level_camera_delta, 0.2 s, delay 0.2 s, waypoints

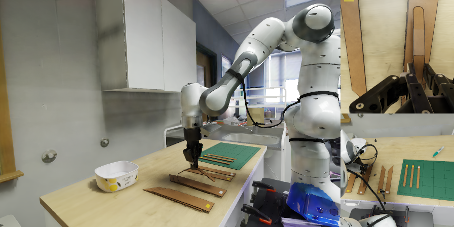R 93 277 691, 3 100 -1, -58 1 -81, 16. Camera 362, 0 7 100, 100 4 0

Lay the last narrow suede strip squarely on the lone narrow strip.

R540497565501504504484
